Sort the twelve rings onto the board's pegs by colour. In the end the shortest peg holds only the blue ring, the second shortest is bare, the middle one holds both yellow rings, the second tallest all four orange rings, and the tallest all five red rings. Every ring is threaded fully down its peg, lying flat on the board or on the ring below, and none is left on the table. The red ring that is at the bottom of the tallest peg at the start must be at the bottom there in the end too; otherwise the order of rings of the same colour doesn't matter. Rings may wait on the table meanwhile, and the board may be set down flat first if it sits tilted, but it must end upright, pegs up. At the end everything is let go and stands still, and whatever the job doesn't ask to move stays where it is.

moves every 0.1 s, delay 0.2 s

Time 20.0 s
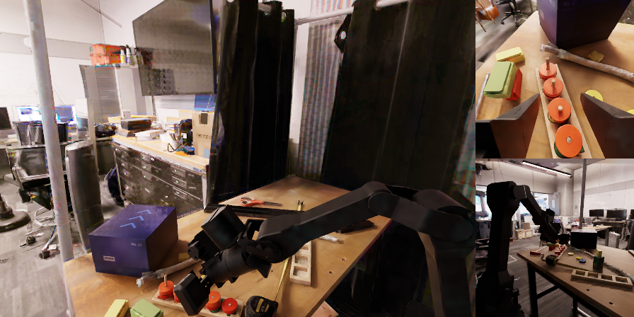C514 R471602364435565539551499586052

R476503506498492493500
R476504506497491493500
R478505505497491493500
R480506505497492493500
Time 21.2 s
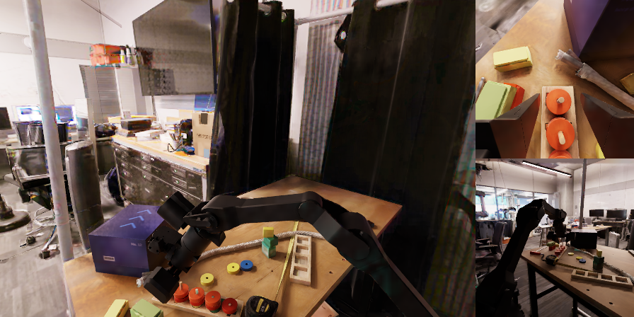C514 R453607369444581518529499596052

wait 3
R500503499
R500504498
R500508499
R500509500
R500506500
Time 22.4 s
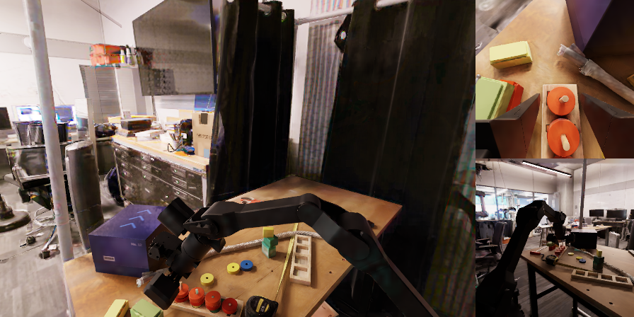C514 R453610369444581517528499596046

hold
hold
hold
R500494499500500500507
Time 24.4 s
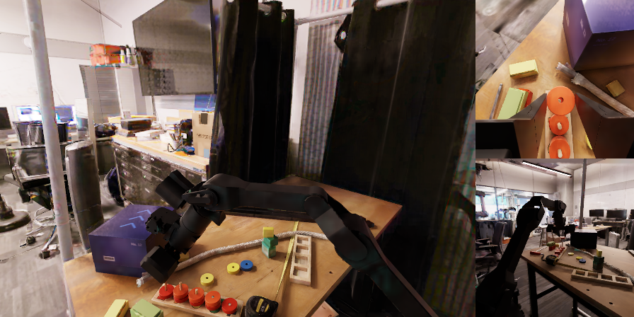C514 R453594369444581517528499596034

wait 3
R502505506500503500500
R510513521500509500500
R520524536499517500500
R528530544500521500500
R530528538500520500500
R523519525500514500500
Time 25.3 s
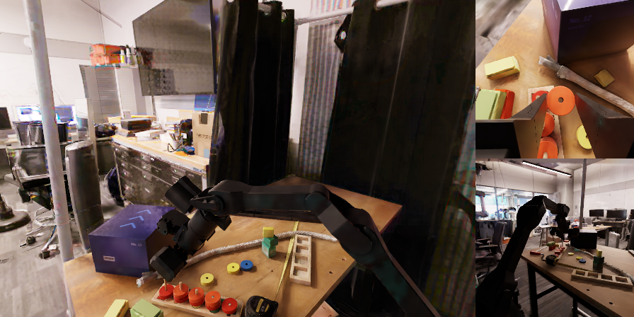C514 R459601378447581525543500590034

R510508510500506500500
R501501502
hold
hold
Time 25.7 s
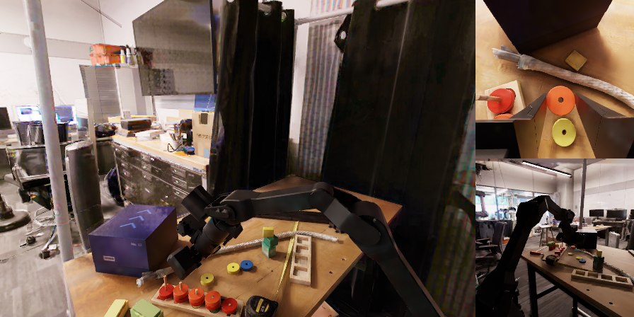C514 R466608387452581534557499582034

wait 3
R500505500
R499511500
R500515501
R500515501
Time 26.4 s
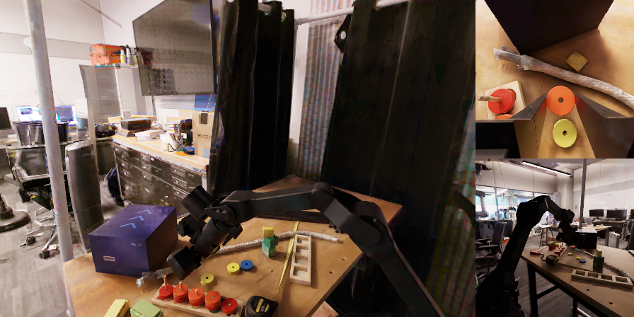C514 R466608387452581534557499582034

R500515500
R501515500
R501510500
R500506500
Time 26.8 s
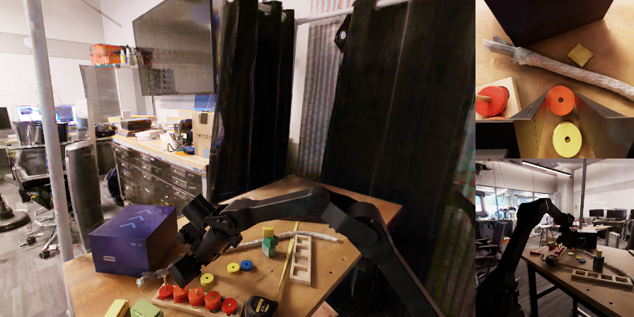C514 R466614387452581534557499582034

R500503500500500500519
R500502500500500500519
R501495499500500500510
R501488499
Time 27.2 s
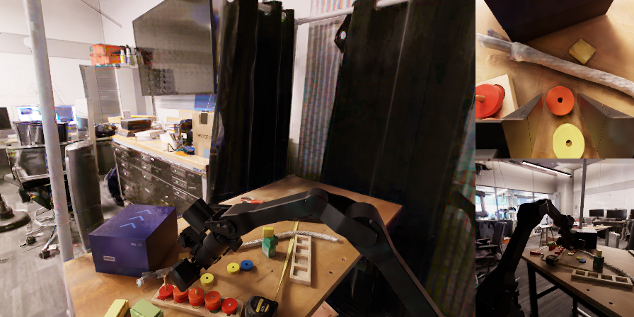C514 R466616387452581534557499582049

R501485500
R501484501
R500491500
R501491500
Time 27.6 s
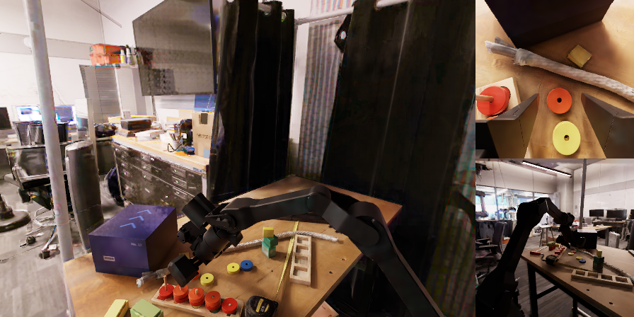C514 R466612387452581534557499582054

R501488500
R500485500
R501485499
R501490500
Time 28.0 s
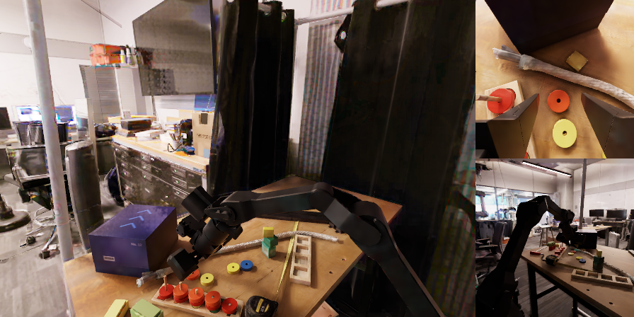C514 R466607387452581534557499582054

R500496500
hold
hold
hold
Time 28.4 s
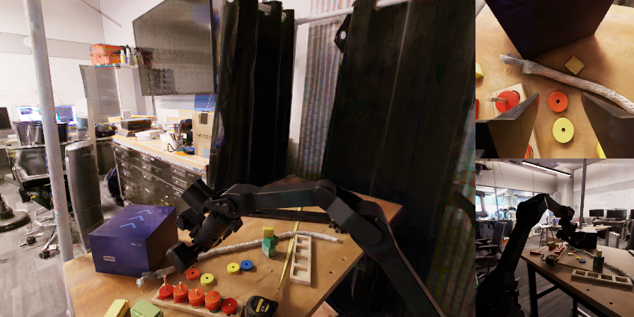C514 R466603387451580534557499582054

hold
R496496478500490500500
R490487438500472500500
R490484426501467500500
R495490457501481500500
R500498492500496500500
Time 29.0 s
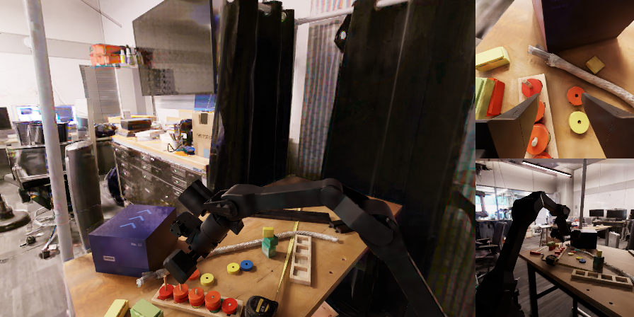C514 R463600372445580522537499593054

R501501503
hold
hold
hold
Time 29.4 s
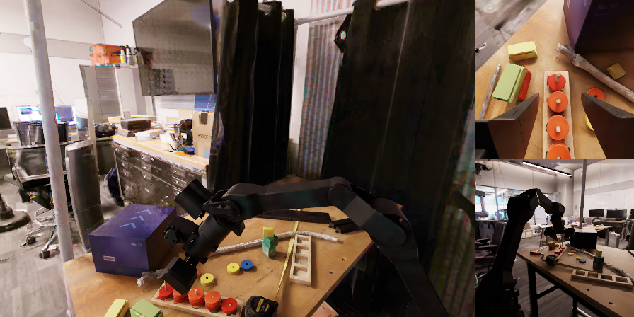C514 R463599366443580517527499596054

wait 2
R500505500
R499511501
R499516501
R500511501
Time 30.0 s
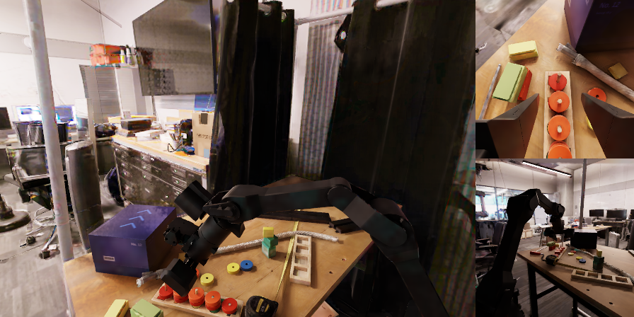C514 R463600366443580517527499596054

R500511500
R499513500
R499516500
R500510501
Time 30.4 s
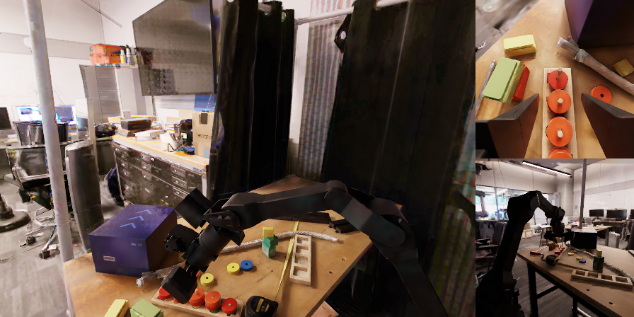C514 R463605366443580517527499596054

R500508501
R499509500
R500508500
R500504501
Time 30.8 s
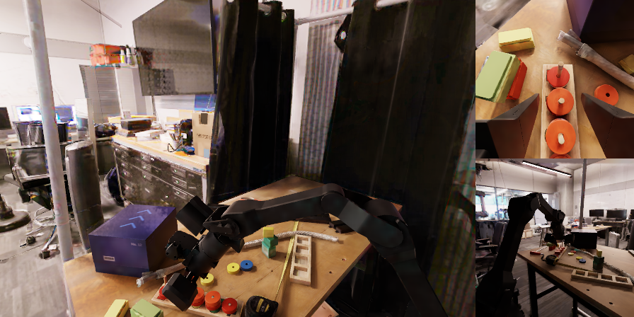C514 R463609366443580517527499596054

R500501501500500500477
R500501500500500500477
R500501500500500499490
hold
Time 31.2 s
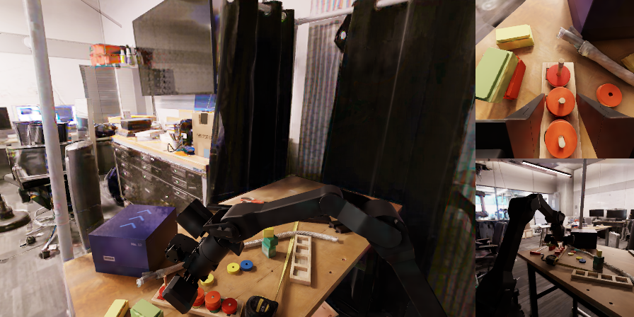C514 R462610366443580517527499596036

hold
hold
R501495500500500500507
R501488500
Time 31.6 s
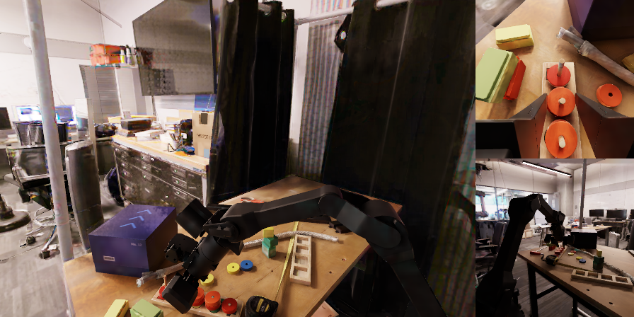C514 R462610366443581517527499596033

R501485500
R500484500
R500489500
R500489500
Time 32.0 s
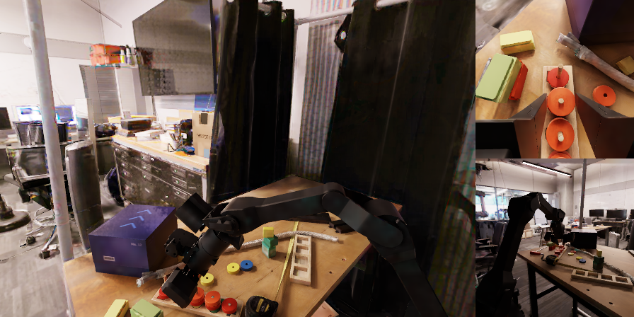C514 R463606366443581517527499596034

R501487500
R501485500
R501484500
R500489500
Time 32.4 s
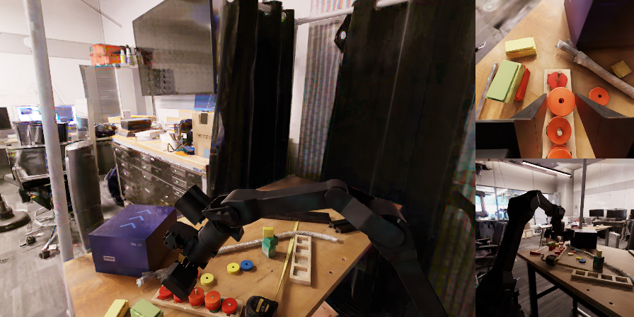C514 R463601366443581517527499596034

R500495500
hold
hold
hold
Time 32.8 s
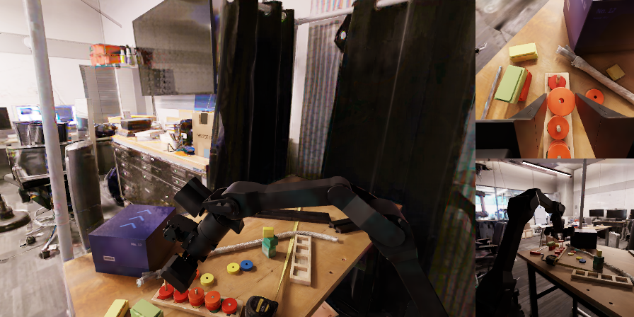C514 R463598366443580517527499596034

hold
R502501501500501500500
R508503505500503500500
R516509509500505500500
R525513514500508500500
R532516516500510500500
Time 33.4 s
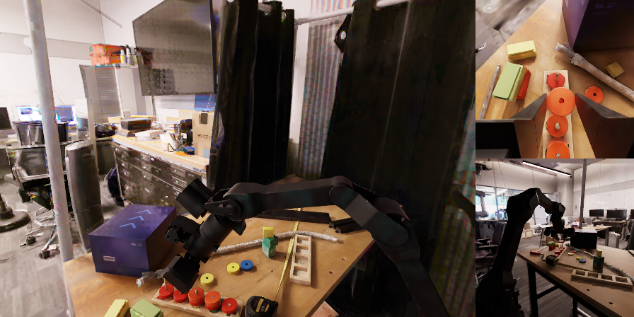C514 R465599367443581518529499596034

R537518516500511500500
R540521514499511500500
R542521511500511500500
R541520509500510500500
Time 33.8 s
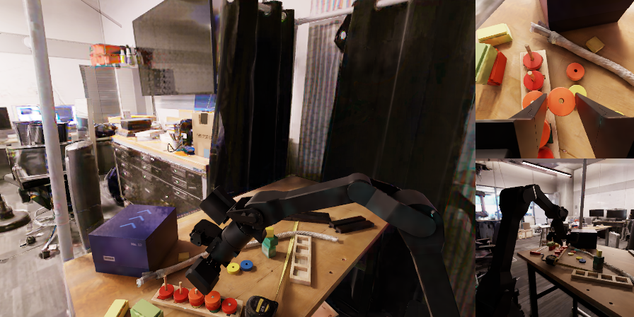C514 R478605373446581525542499591034

R536519506500509500500
R528514504500507500500
R517508502500504500500
R507503501
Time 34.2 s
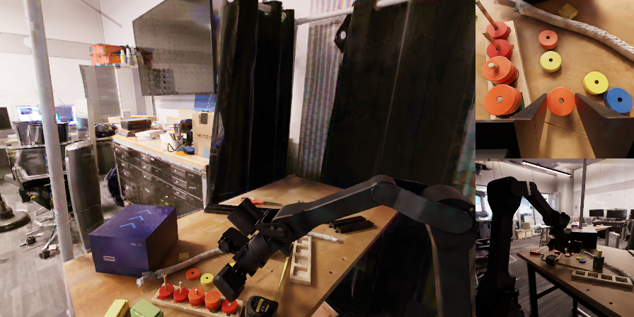C514 R494613376450581532553499585034

R501500500
hold
hold
hold
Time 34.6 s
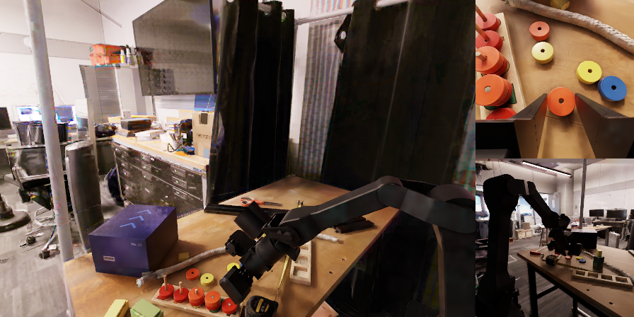C514 R497614376451581533556499583034

R500502500
R500505500
R500506500
R500505500
R500503500500500500519
R500501500500500500519
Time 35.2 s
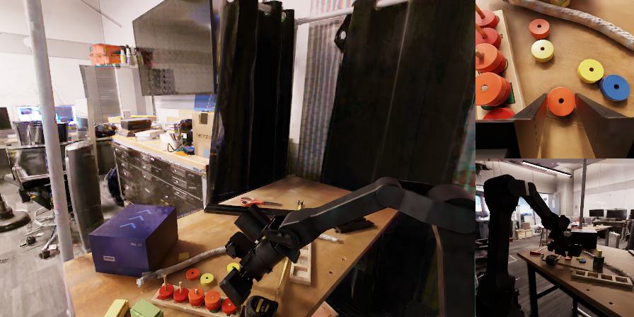C514 R497615376451580534556499583034

R501494500500500500510
R501488500
R500485500
R500485500
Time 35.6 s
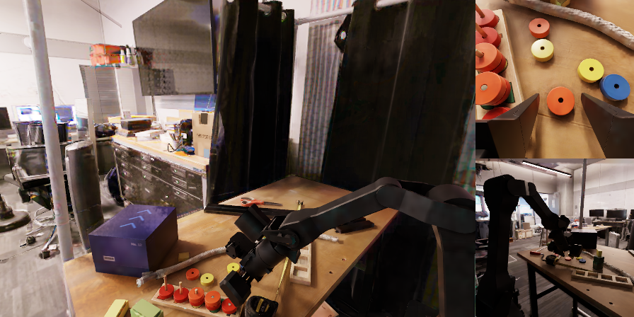C514 R497614376451580534556499583053

R500490500
R500490499
R500487500
R500484500
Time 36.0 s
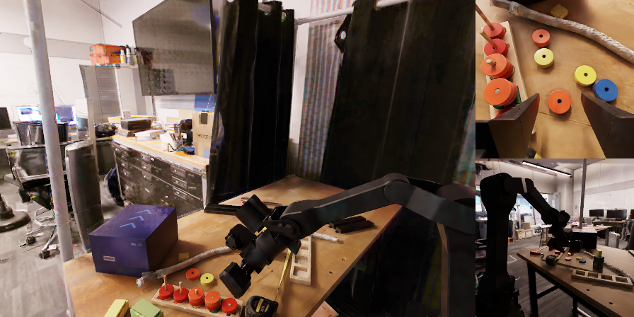C514 R497609376451580534556499583053

R500484500
R501490500
R500496500
hold
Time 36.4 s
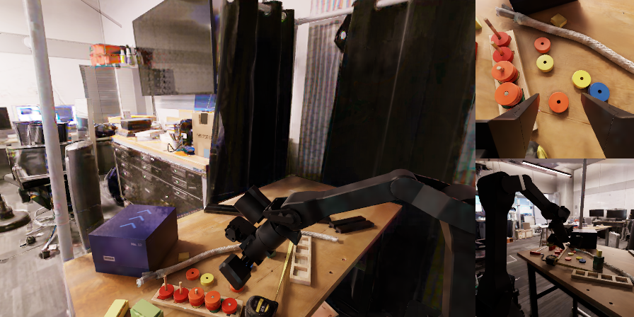C514 R497604376451580534556499583053

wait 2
R495499500500499500500
R482499497500496500500
R465496493500491500500
R453496489500487500500
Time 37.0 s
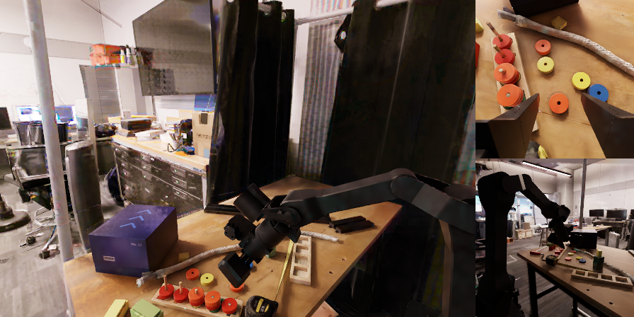C514 R495603376451580533555499584053

R446498485500486500500
R445502482500486500500
R450503481500486500500
R462505483500489500500
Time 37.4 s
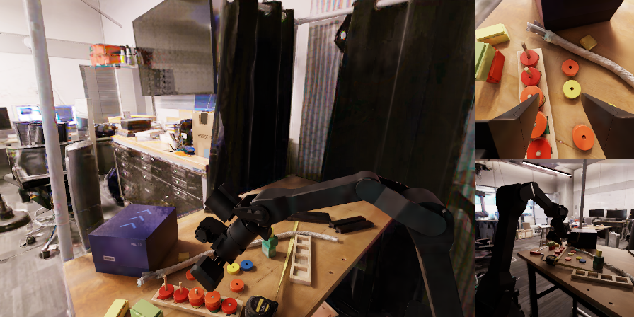C514 R476603372446580525540499592053

R477503489500493500500
R490502495
R497500499
hold
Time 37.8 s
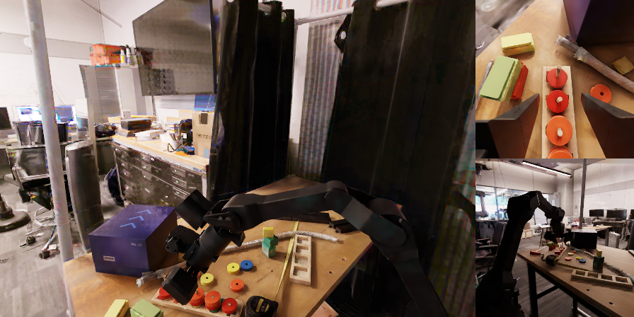C514 R463605366443581517528499596053

hold
hold
R500506500
R500512500
R501516501
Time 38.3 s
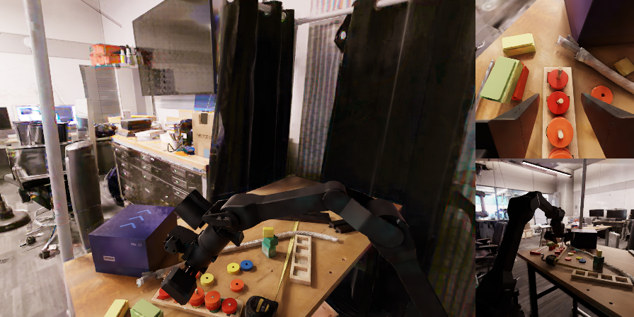C514 R463605366443581517528499596053

R501516500
R500513500
R500511500
R500506500
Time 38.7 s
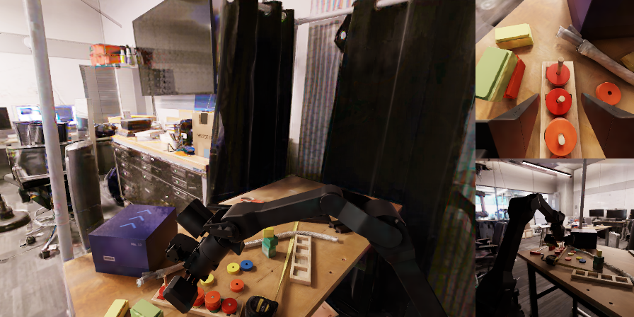C514 R463611366443581517528499596053

R500503500
R500500500500500501477
R500501500499500500477
R501500501499500500491
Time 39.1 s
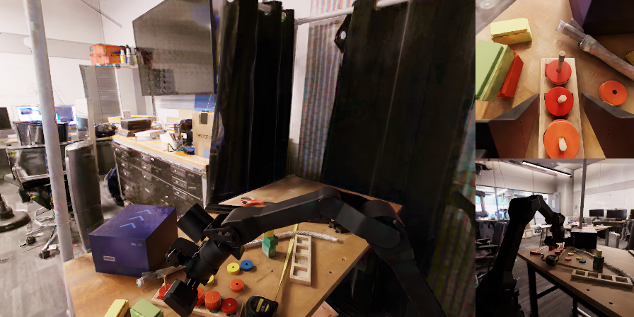C514 R463613366443581517527499596046

R500499500
hold
hold
R500494500500500500507
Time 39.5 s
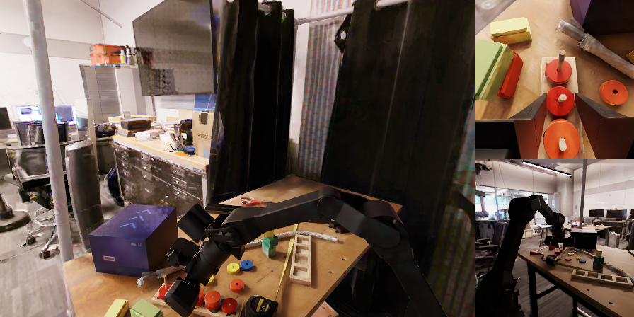C514 R463613366443581516527500596034

R500488500
R500484500
R500488500
R500488500
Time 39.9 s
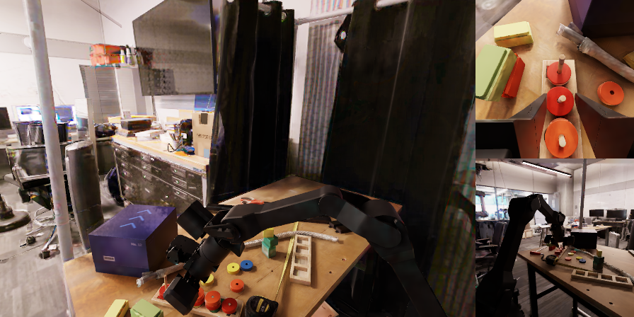C514 R463610366443581516527500596034

R501487500
R501485500
R500488499
R500489500
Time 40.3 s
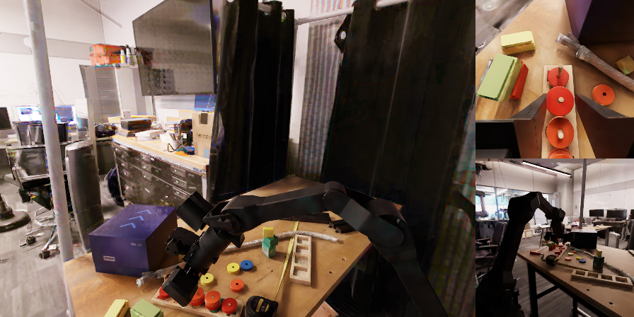C514 R463605366443581516527500596034

R501487500
R500484500
R500489500
R500495500
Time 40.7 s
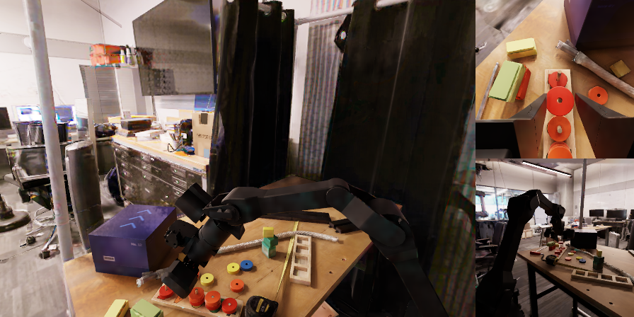C514 R463600366443581516527500596034

hold
hold
hold
R497500501
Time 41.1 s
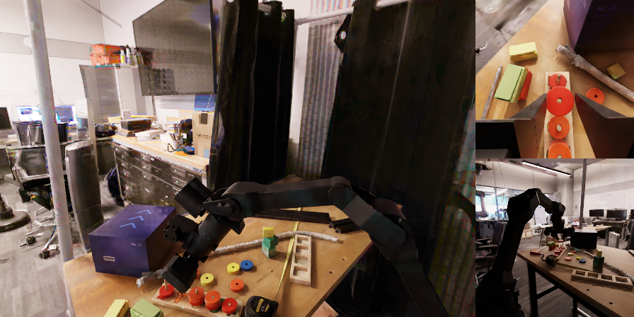C514 R463598366443581516527500596034

R489500503
R481500505
R477502506
R479503505
R486502503
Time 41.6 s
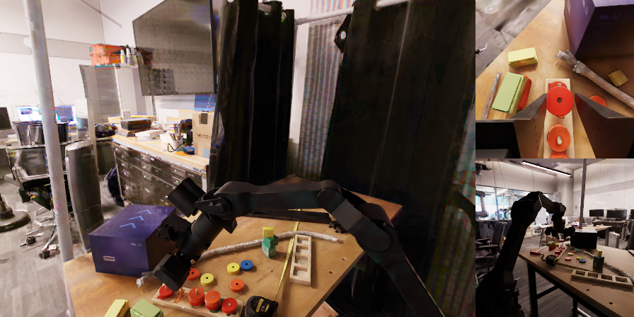C514 R458598368443581516527500596034

R494501501
hold
hold
hold
